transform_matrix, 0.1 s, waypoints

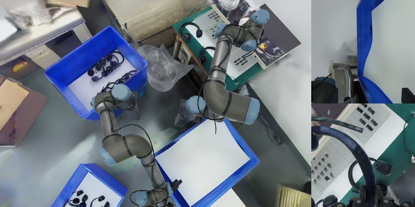R 439 -440 306, 15 -1 -99, -99 6 -15, 15. L -504 -233 48, 70 -67 -24, -17 17 -97, 87. Camera -316 -36 1375, 23 4 -97, 17 -99 0
right matrix: -0.061 -0.986 0.155 0.439 -0.998 0.060 -0.008 -0.440 -0.002 -0.155 -0.988 0.306; gripper: 0.015
left matrix: -0.692 -0.170 0.701 -0.504 -0.721 0.170 -0.671 -0.233 -0.005 -0.971 -0.241 0.048; gripper: 0.087

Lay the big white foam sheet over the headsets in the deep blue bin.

right matrix: -0.065 -0.986 0.156 0.439 -0.998 0.064 -0.010 -0.440 0.000 -0.156 -0.988 0.306; gripper: 0.000
left matrix: -0.694 -0.353 0.627 -0.506 -0.720 0.349 -0.600 -0.230 -0.007 -0.868 -0.497 0.035
